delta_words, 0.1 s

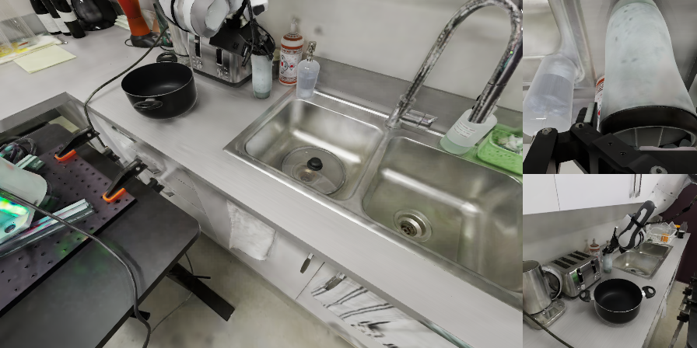R -2 333 784, 36 83 42, -77 0 64, 88. Camera 661, -1 79 62, 100 1 0

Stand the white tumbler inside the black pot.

R right 3 down 1 away 3 tipleft 1
